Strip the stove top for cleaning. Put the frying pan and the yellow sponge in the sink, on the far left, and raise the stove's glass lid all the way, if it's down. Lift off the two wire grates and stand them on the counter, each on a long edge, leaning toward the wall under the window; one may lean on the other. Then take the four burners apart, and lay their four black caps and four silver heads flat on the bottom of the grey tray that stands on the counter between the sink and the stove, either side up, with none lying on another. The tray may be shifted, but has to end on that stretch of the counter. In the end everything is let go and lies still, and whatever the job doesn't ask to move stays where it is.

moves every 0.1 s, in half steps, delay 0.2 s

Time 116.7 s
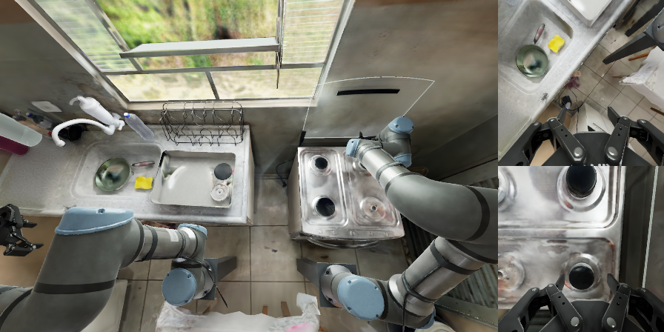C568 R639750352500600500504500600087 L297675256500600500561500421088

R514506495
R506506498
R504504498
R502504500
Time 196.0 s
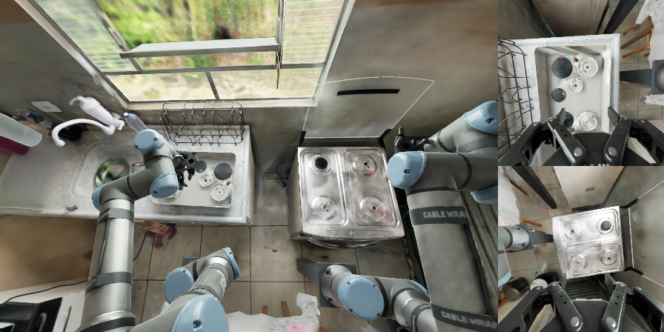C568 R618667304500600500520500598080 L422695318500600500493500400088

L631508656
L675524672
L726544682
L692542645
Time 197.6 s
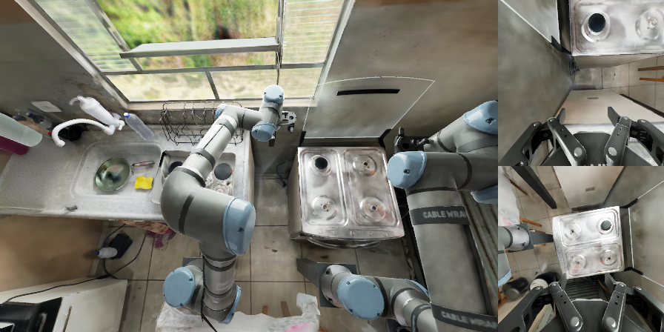C568 R618667304500600500520500598080 L519719371500600500495500400088

L747624443
L684596450
L711614427
L714622411
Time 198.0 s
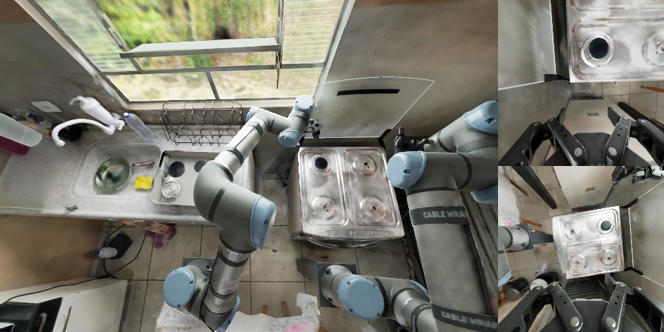C568 R618667304500600500520500598080 L547731368500600500496500400088

L669598425
L656594423
L617574437
L580554455
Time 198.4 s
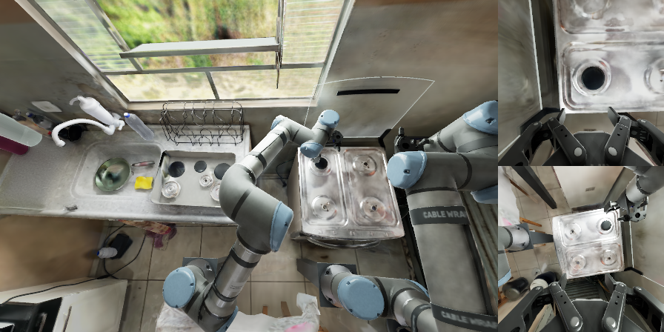C568 R618667304500600500520500598080 L571744359500600500496500400088

L549536472
L525524485
L512514493
L504510496
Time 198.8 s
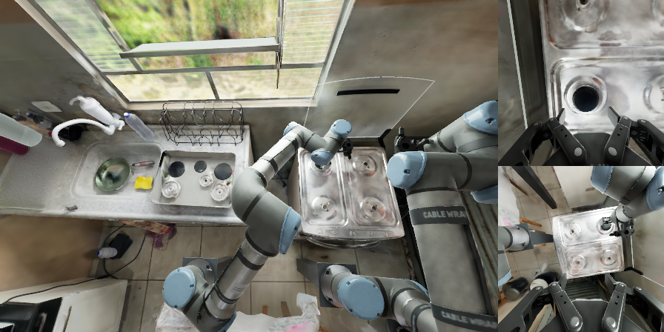C568 R618667304500600500520500598080 L582750353500600500496500400088

L502508498
L500508498
L500506498
hold
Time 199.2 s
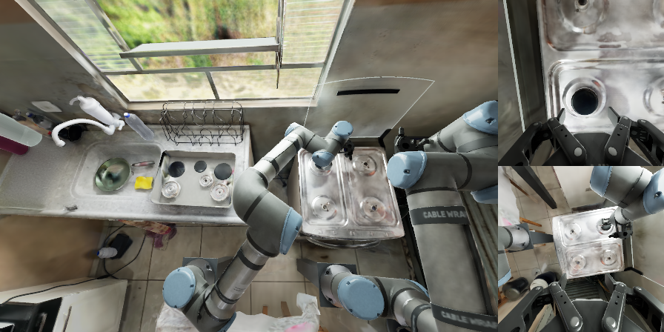C568 R618667304500600500520500598080 L583751352500600500496500400088

hold
hold
hold
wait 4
L502508502
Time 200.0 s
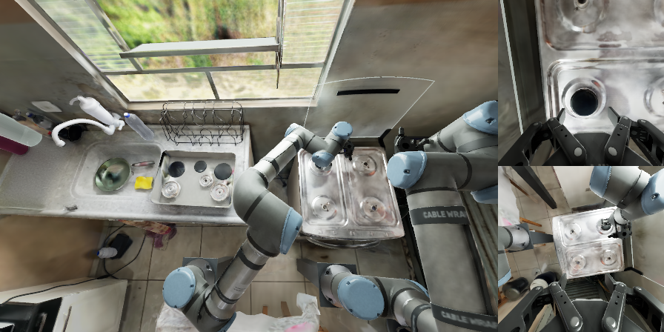C568 R618667304500600500520500598080 L583752352500600499496499400088

L502520502
L504532504
L504534504
L504538502
L506540502
L506544502
L506538502
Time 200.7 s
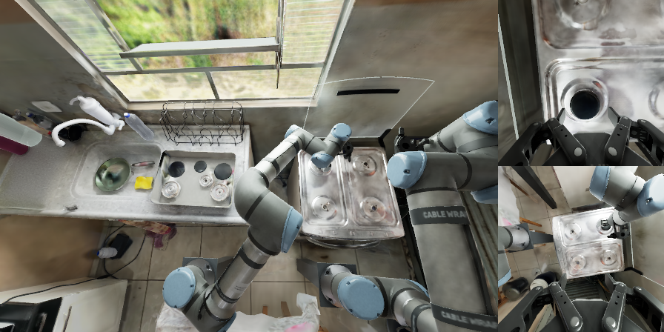C568 R618667304500600500520500598080 L584756352500600499496499400088

L504528502
L504516502
L502508502500498500460
L502504502500498500460
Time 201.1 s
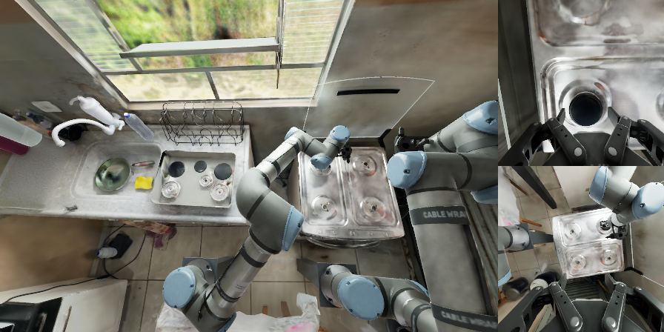C568 R618667304500600500520500598080 L584760353500600499496499400088

L502502500502498500460
hold
L500502500500500500460
L500502500500500500460
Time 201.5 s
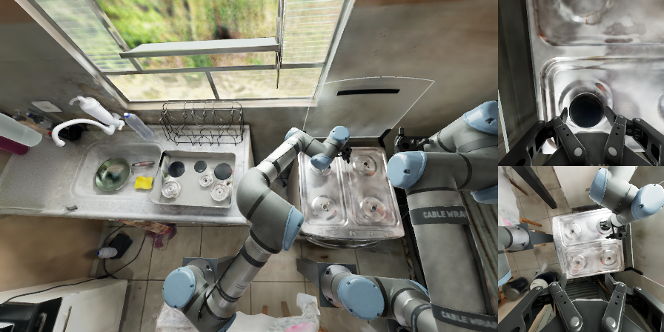C568 R618667304500600500520500598080 L584761353500600500496500400075

L498502500500500500460
L498502500500500500460
hold
hold
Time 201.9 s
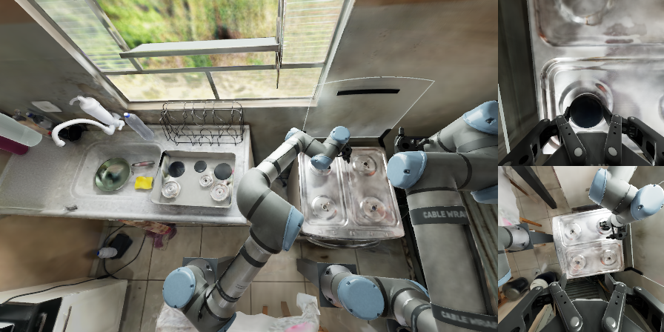C568 R618667304500600500520500598080 L585761353500600500496500400070

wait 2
L496474498
L496448498
L468414491498492500490
L443384485500484500490
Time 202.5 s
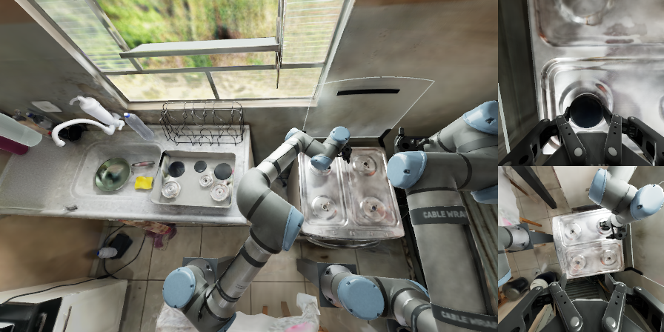C568 R618667304500600500520500598080 L584761353500600500496500400070

L407376478500472500490
L379376471500464500490
L399406476500470500490
L389410473502468500490
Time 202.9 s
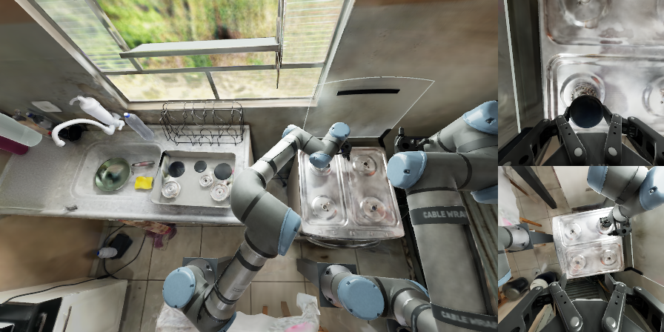C568 R618667304500600500520500598080 L579750351500600499502499400070

L381410471502466500490
L367404468502462500490
L355396466500458498490
L387418473500466498490
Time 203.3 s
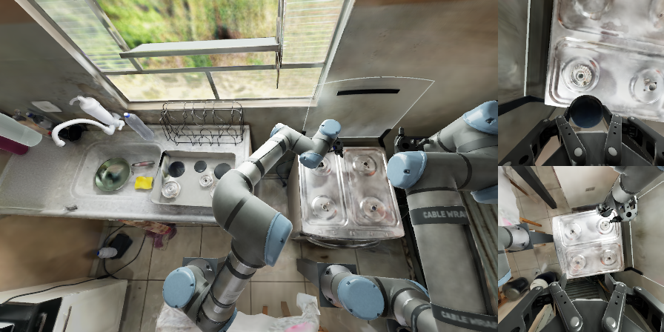C568 R618667304500600500520500598080 L565739347499600499516500401070

L401426476500470498490
L413434478500474500490
L437450485502480500490
L456464490502486500490
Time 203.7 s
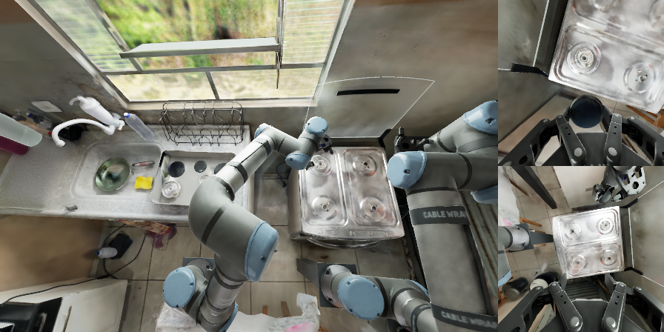C568 R618667304500600500520500598080 L550729343500600499530499405070

L472478495500492500490
L486486497
L492490502
L496492502
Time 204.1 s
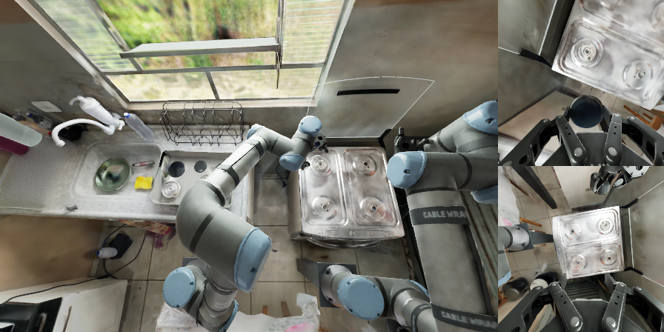C568 R618667304500600500520500598080 L544725342500600500537500407070

L498494502
L498496502
hold
hold
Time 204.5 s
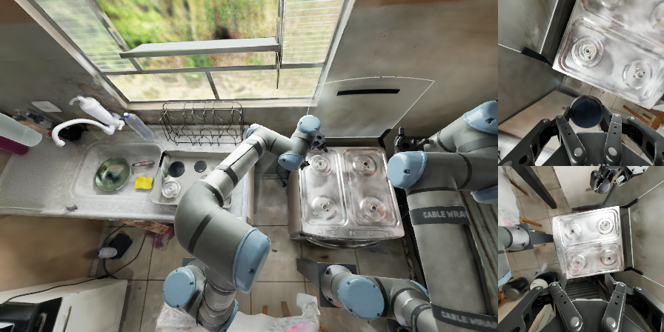C568 R618667304500600500520500598080 L544724342500600499537499407070

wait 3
L486500505502498500490
L443496520502490500490
L376492537502476500490
L296486549500462500490
L218484550500446500490
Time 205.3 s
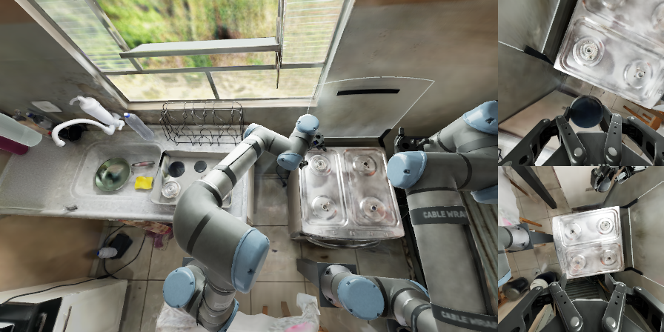C568 R618667304500600500520500598080 L541723343500600500539500408070

L260488537500454500490
L213490519500444500490
L288494507500458500490
L234496484500446500490
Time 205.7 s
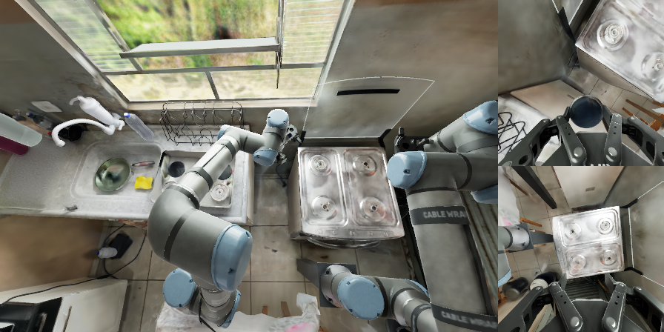C568 R618667304500600500520500598080 L514722349500600500554500416070

L299498481500458500490
L244502455500446500490
L207508419500434500490
L259510425500444500490
